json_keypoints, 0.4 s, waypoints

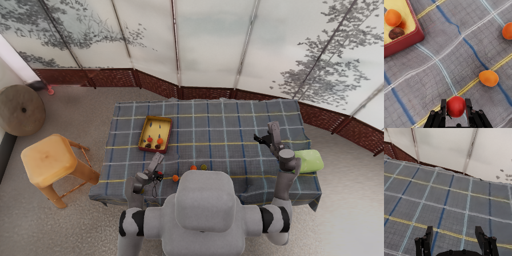R 471 -354 259, 80 17 -57, 23 -97 4, 70. L 316 218 86, 42 -28 -86, -55 -83 0, 30. Camera -103 32 1397, 48 -1 -88, -2 -100 -1
{"right": {"points": [374.5, -374.5, 327.8, 460.3, -310.6, 257.1, 481.4, -398.3, 261.0]}, "left": {"points": [266.2, 251.9, 189.7, 302.7, 197.8, 86.1, 330.0, 239.1, 85.9]}}

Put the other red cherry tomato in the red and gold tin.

{"left": {"points": [415.8, 275.9, 200.8, 454.9, 236.8, 92.2, 470.2, 276.7, 91.8]}}
